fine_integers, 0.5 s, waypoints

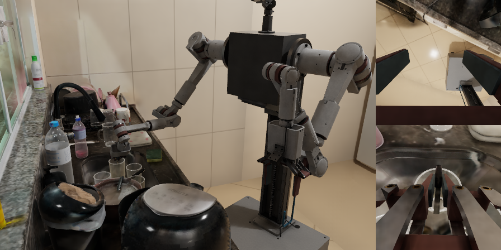R 509 -529 6, -26 -73 -64, -94 34 -2, 11. L 523 415 258, -1 3 -100, 1 -100 -3, 78. Base. Head -34 49. Camera 1233 820 730, -63 -70 -34, -74 67 0
50863,-52876,631,13375,-19280,6500,1136,52343,41507,25762,-31148,-192,200,7820,0,0,0,-5986,8480

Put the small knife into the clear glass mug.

50529,-53248,4631,13513,-19295,6265,0,52433,41545,25707,-31174,-165,116,7820,5,9,14,-5967,8480
